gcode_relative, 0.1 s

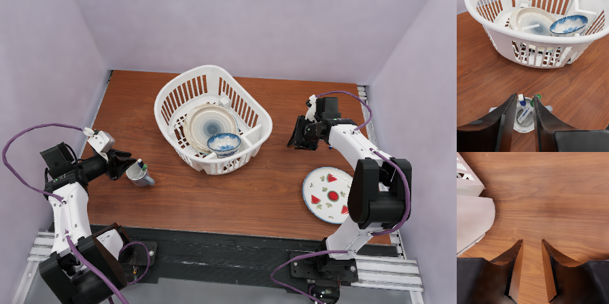R 387 -220 91, 45 31 -84, -1 -94 -35, 28. L 251 304 173, 74 -62 -27, -64 -77 3, 24. Camera -122 -12 906, 49 2 -87, 7 -100 1

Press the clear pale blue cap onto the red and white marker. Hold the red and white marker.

T1 G91 G1 X6.0 Y-8.8 Z-1.4 A-0.7 B1.0 C-0.8 S29.2
T2 G91 G1 X1.8 Y3.3 Z-3.7 A0.2 B2.7 C3.1 S24.2
